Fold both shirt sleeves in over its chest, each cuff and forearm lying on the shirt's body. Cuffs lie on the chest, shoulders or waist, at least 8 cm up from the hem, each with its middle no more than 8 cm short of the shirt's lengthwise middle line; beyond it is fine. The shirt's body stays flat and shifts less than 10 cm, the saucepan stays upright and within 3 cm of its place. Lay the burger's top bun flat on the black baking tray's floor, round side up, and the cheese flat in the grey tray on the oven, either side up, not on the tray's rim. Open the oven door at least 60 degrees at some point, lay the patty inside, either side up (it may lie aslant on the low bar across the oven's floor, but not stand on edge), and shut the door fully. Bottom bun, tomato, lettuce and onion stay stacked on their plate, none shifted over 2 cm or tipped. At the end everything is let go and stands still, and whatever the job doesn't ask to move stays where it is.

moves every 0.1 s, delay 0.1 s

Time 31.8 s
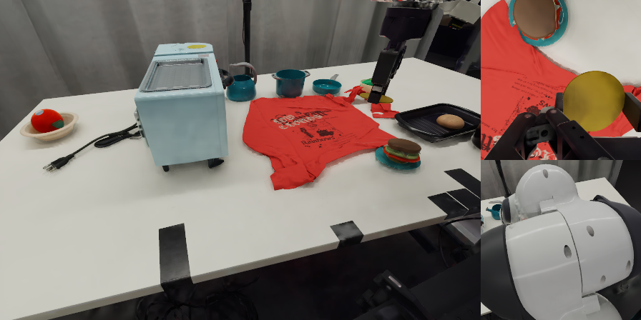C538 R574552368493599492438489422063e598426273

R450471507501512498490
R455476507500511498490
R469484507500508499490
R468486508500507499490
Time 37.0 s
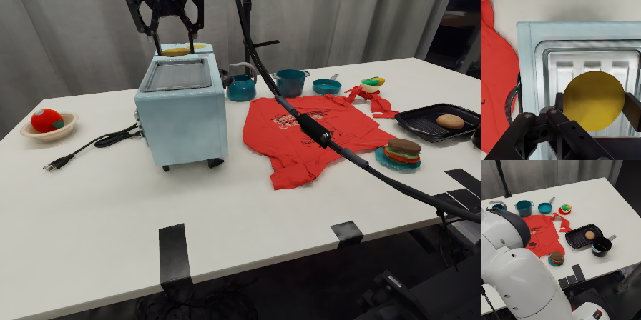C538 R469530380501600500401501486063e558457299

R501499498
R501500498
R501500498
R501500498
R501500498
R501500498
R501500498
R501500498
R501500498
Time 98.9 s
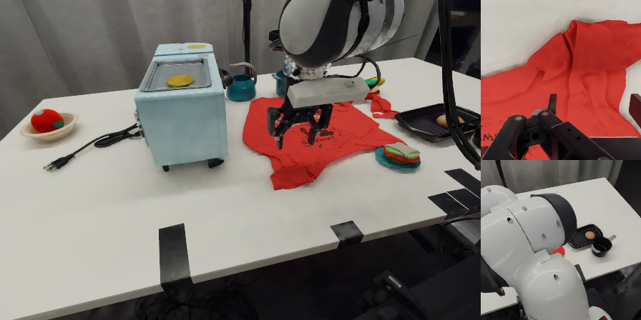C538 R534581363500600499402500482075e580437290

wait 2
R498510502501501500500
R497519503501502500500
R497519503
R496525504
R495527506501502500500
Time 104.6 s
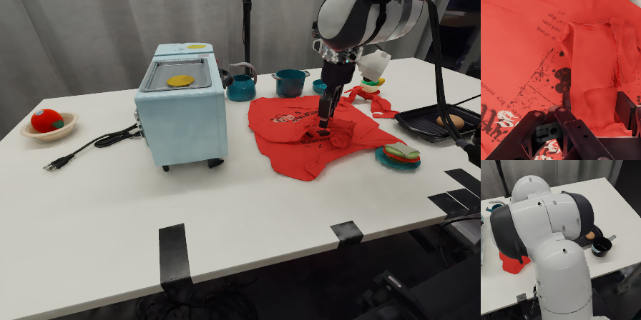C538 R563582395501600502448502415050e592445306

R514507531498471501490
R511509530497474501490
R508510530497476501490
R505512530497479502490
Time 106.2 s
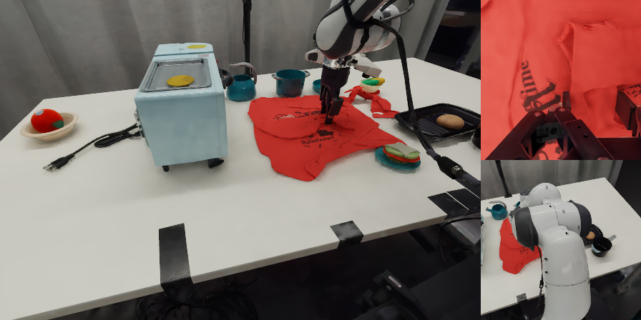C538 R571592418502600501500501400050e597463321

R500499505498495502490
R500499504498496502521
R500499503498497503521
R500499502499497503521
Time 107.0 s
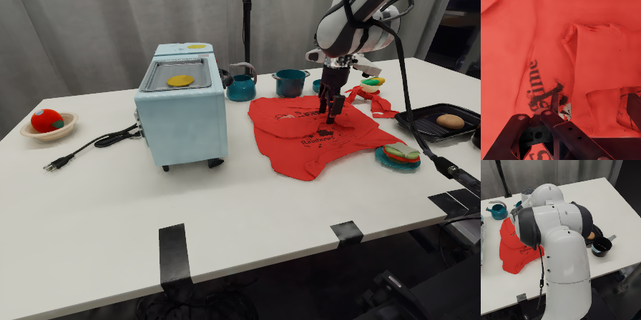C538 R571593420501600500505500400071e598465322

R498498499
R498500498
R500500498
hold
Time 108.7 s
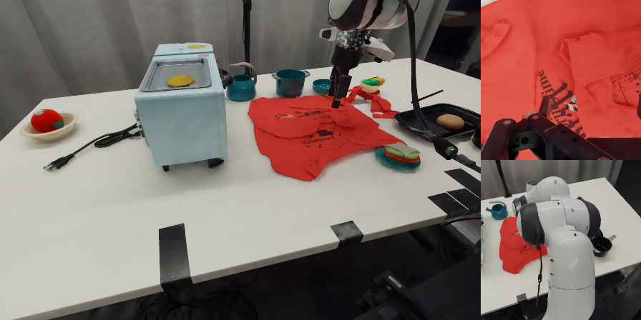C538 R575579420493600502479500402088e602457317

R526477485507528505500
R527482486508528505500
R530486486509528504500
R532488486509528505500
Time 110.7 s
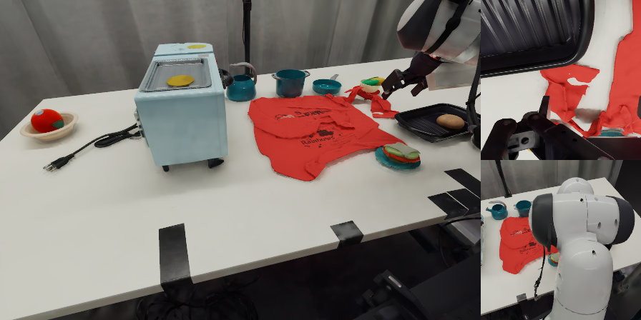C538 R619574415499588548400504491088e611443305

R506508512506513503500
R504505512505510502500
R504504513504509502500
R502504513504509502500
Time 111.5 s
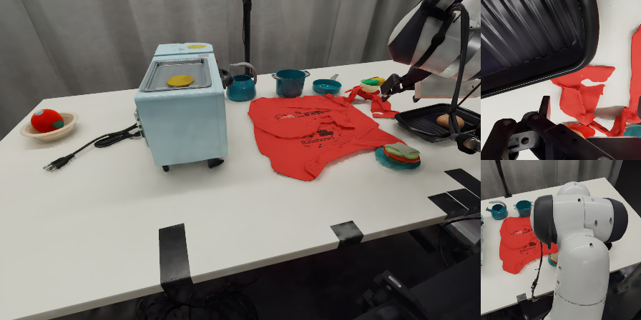C538 R622578417504585552400500508088e611448309

R502499508503504500500
R501498508502503500500
R500497507502503500500
R500498507502503500500
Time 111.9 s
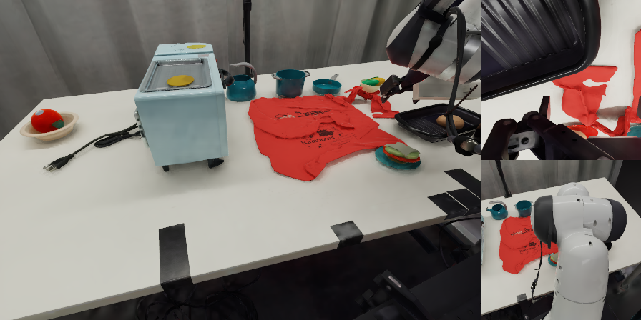C538 R623579418505585552400500510088e611449310

R499499505502502500500
R500500503
hold
hold
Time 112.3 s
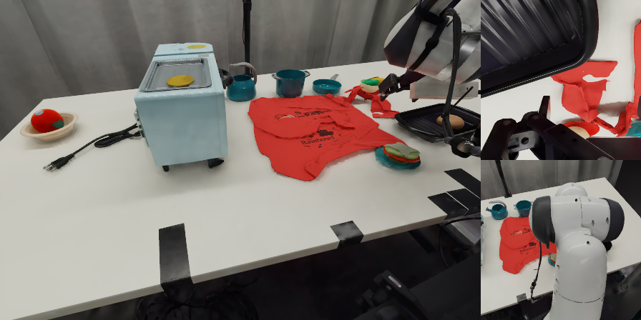C538 R622578419506584554401500512088e610449311

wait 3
R500499501500497500500
R501499501500493500500
R501499503500486500500
R502500504500479500500
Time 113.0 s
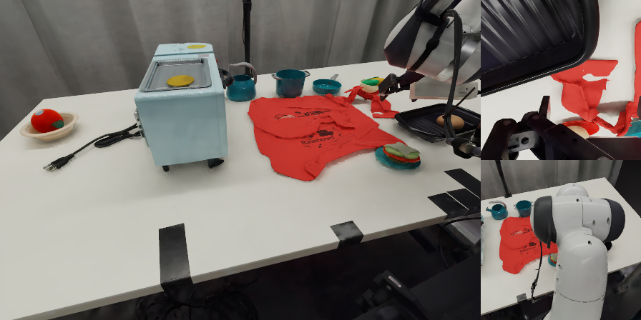C538 R622578420505584554400499510088e612450310

R504501504499475499500
R505501504499472499500
R502501505499471499500
R499500507500471500500
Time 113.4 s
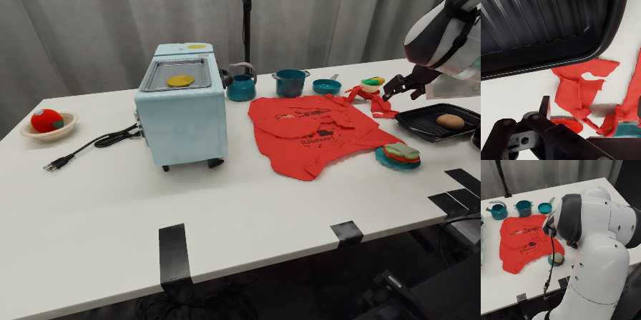C538 R624578421494584554401500489088e626451308

R498500507500475500500
R497500506500479500500
R496499505500485500500
R494499503500490500500
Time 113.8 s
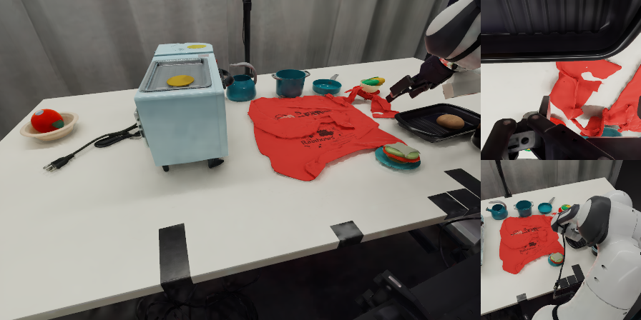C538 R625579422483584551405499469088e637454305

R493498501500492500500
R493498500500494499500
R495498499500494499500
R497498499500495499500
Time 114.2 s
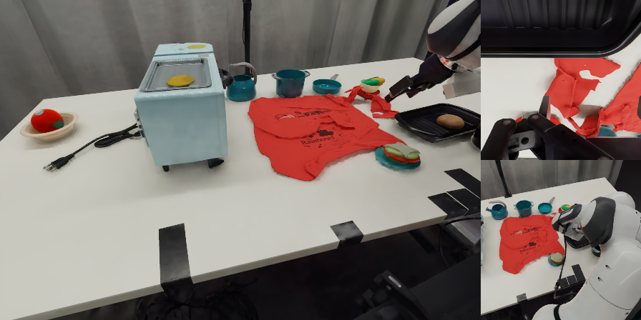C538 R624579423480584551406499465088e639456305

R498498499500496499500
hold
hold
hold
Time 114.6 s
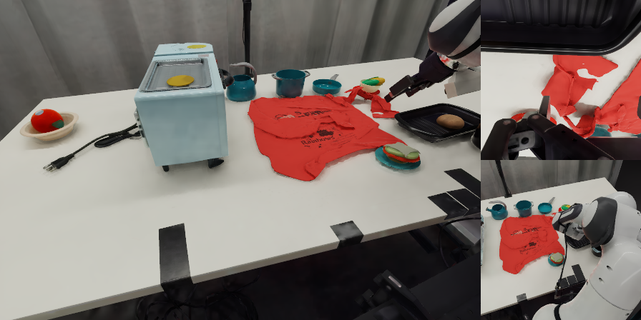C538 R624579423479584550408500462088e640455305

hold
hold
R500501500497502500460
R500503501495503499460
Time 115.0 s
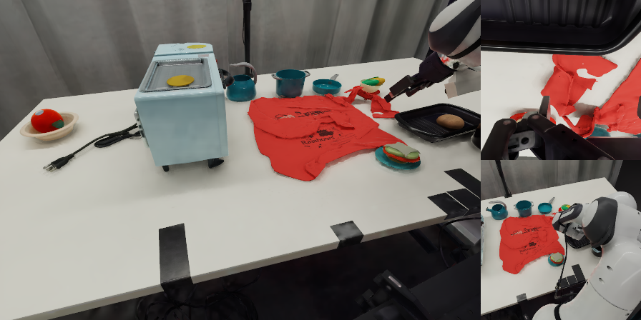C538 R623579423479584550408500461086e640455305

R501505503490507498460
R502507505486511497465
R500505506483515495476
R499501508482517494486
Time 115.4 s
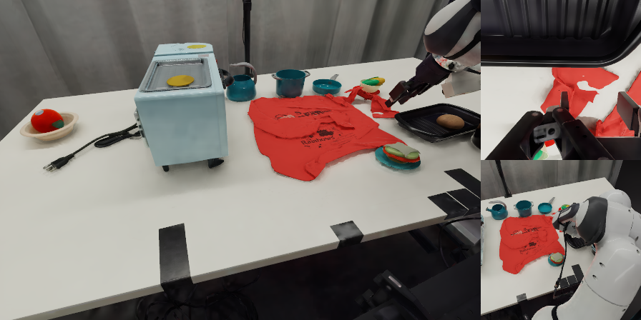C538 R624583423481589542407497464049e635456308

R500498508482518494500
R501498509482518494500
R504499508482518494500
R506502508483517494500
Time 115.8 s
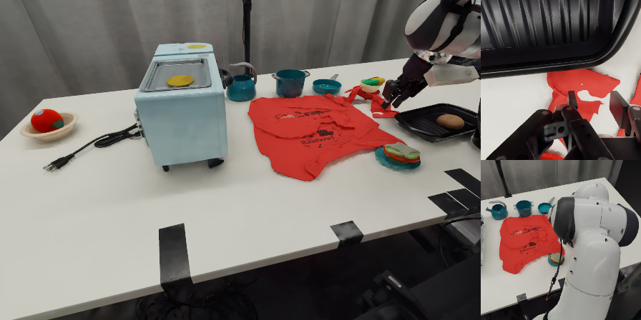C538 R622585424490596525403495478040e622456314

R505503509487514495500
R504507511488513495500
R503510511488513495500
R503509511490512495500
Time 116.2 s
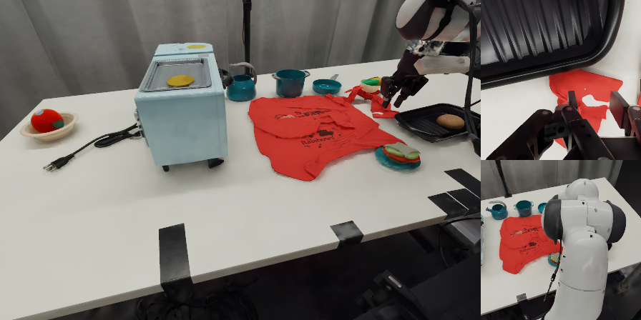C538 R623586424495599510401496490040e616459317

R501508512492510496500
R501507511493509496500
R501504510496507496500
R501502509498506497500
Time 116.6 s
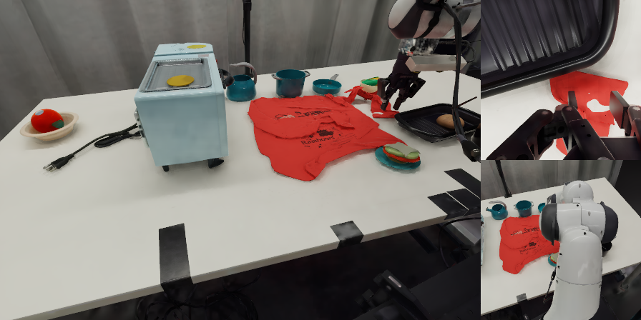C538 R624588425497600501400497497040e614464321

R500500507499505497500
R500499506500504497500
R500499505500504497500
R499499505500504497500
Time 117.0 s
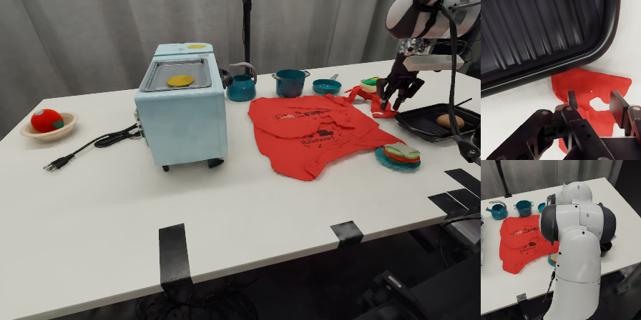C538 R624589426498600499400498498040e614466322

R498499503500503498500
R499500502
hold
hold
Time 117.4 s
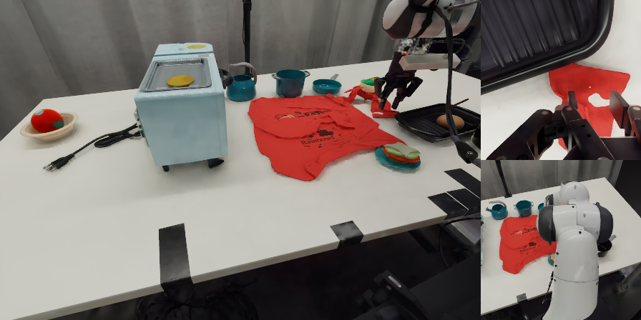C538 R624588427500600500400500501040e612466322

hold
hold
hold
hold
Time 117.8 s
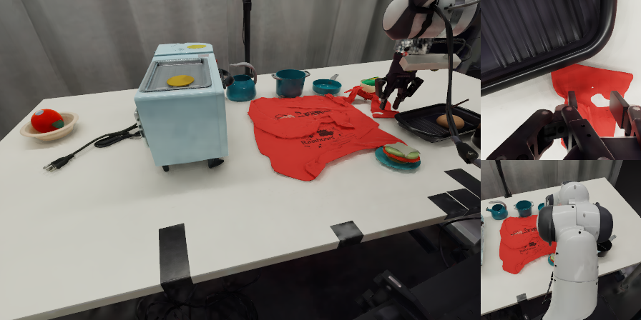C538 R624588427500600499400500502040e612466322

hold
R499502499
R499505499
R499508498
R499509498
R499510499
R499510500
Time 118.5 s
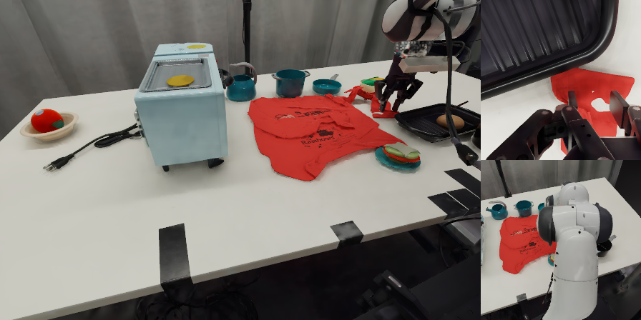C538 R624590426500600498400500502040e612467323

R499509501
R499509502
R499509504
R499510504
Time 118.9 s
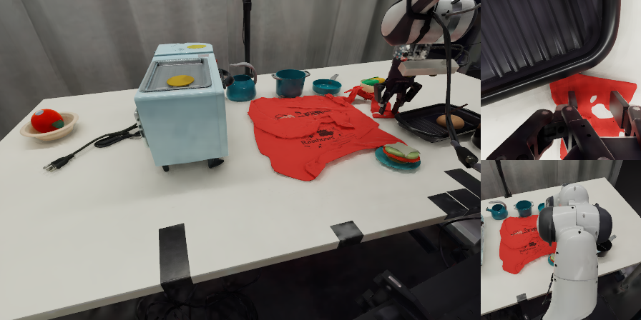C538 R624592425500600498400500502040e612468323

R499513504
R500500500500500500500
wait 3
R500500500500500500460
R500500500500500500460
R500501499500500500464
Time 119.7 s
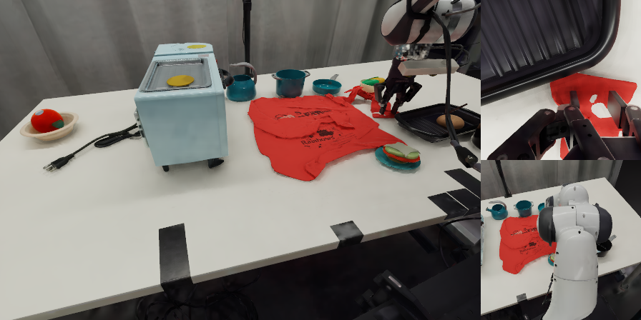C538 R624592425500600498400500502031e612468323

R499502498500500500474
R498502498500500500484
R498502498500500500492
R498502498500500500492
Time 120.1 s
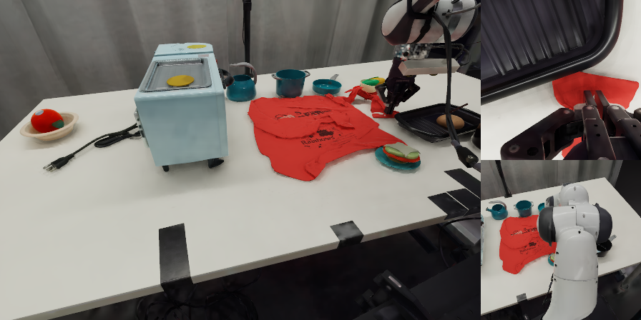C538 R625592426500600498400501502008e612468323

R498502498500500500492
R498502498
R498502498
R498502498
R498502499
R498501499
R498501499
R498501499
R498501499
R498501499
R498501499
R499501499
R499501499
R495491500
R492481501
R483463503
R476446504
R470438503498509501492
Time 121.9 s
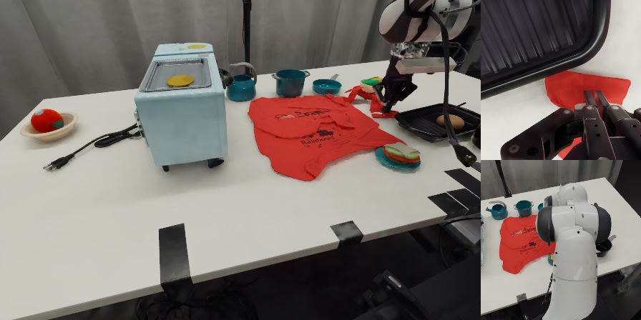C538 R621590426500600498400501501008e611467323

R468437502497516501492
R465445501496522501492
R462454501496525502492
R460465501496526502492
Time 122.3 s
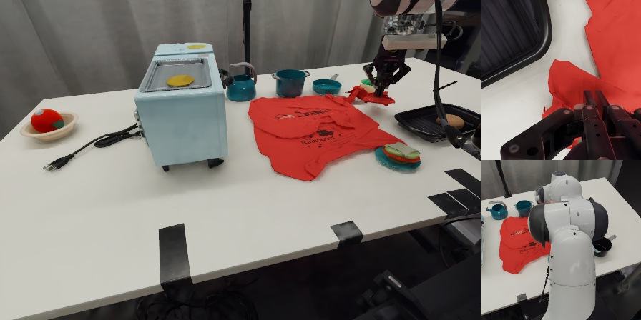C538 R610575426500600495401501516008e606461320

R459472502496526502492
R472478503498519502492
R471484505499518502492
R469488505499520502492
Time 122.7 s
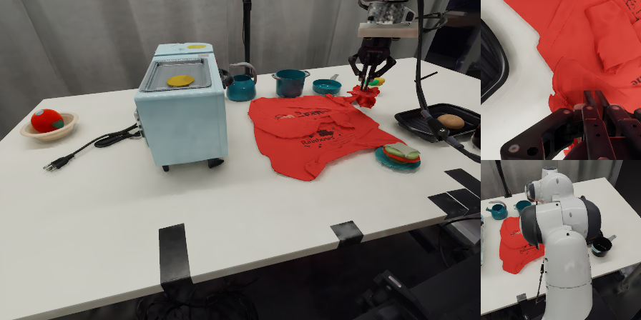C538 R597571426497600492408501539008e602461320

R473490505499517502492
R467493506499518502492
R463496508499520502492
R469497509499517502492
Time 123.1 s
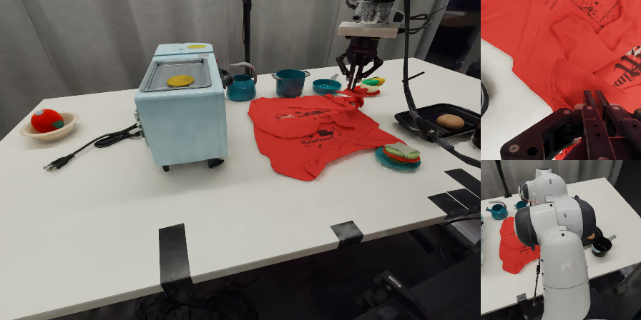C538 R587570426495599491416500555008e598461320

R467499510499518502492
R464500511499520502492
R470499511499517502492
R466501511499518502492
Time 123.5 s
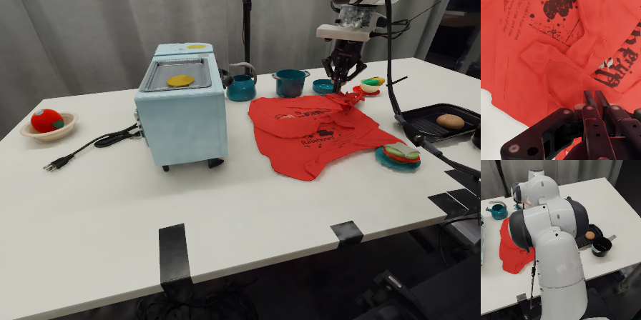C538 R576573426493599491428501569008e594463320

R463502511499519503492
R468501511500517503492
R466504511501516501492
R464506512502516500492
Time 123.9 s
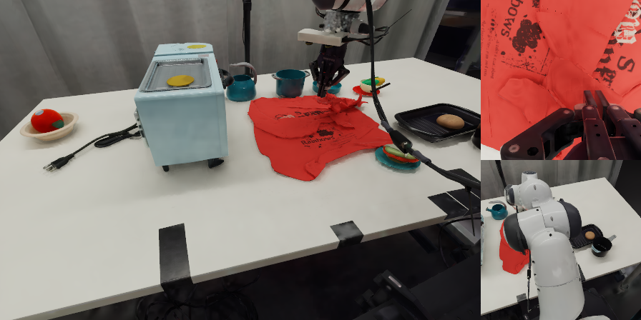C538 R565576426490599490441502581007e589466321

R464507513503515500492
R464511513503514500492
R468511513503512500492
R474511514503511500492
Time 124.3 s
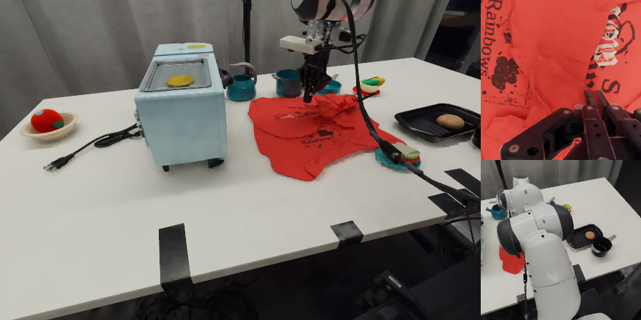C538 R554580426491599492453503588007e584469322

R481506514503508501492
R486505514503506501492
R490503514503505501492
R492503514503504500492
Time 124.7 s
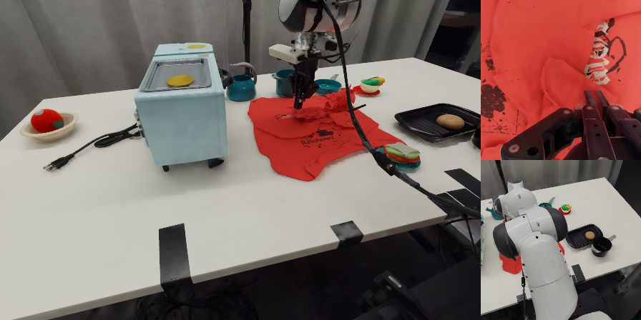C538 R548585426492600494459503591007e581472322

R493501514503503501492
R494501514503503501492
R495501514503503500492
R495501514503503500492
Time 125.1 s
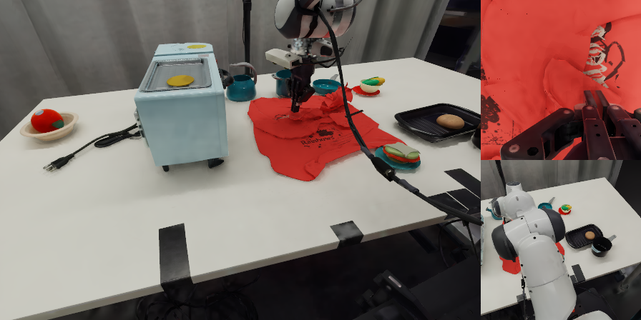C538 R546588426493600495462502592007e579474323

R495501514503502500492
R496499513503502500492
R496499513503501501492
R496498513
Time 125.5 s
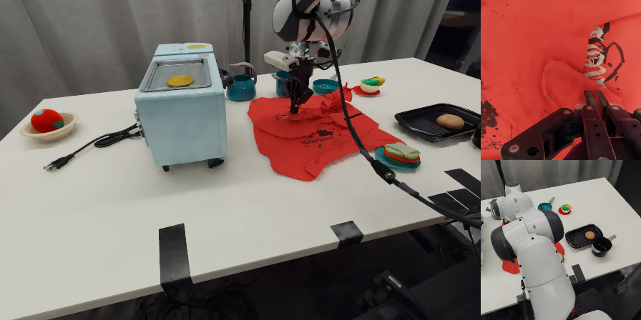C538 R546589427495600495464503593007e578475323

R496498513
R496498513
R496498513
R497498511
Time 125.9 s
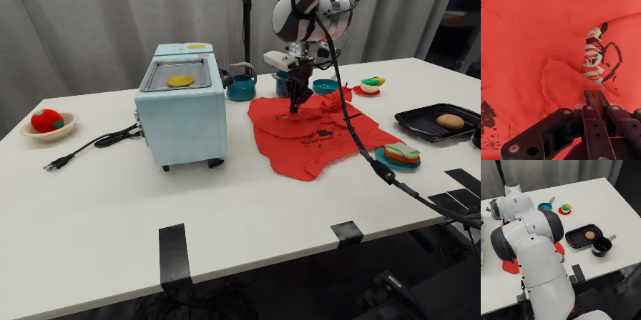C538 R545589427495600496464502593007e578476323

R498499507
R499499504
R500499502
hold
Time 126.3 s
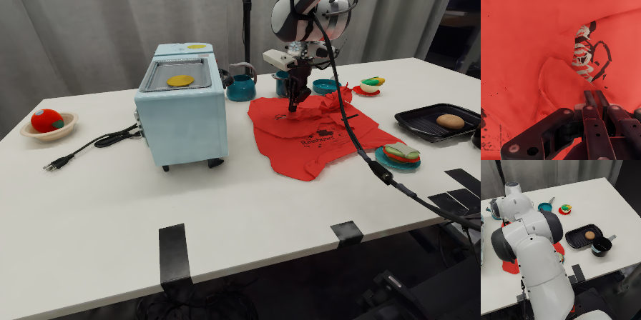C538 R545589430494600498465500593007e578477323

hold
hold
hold
hold
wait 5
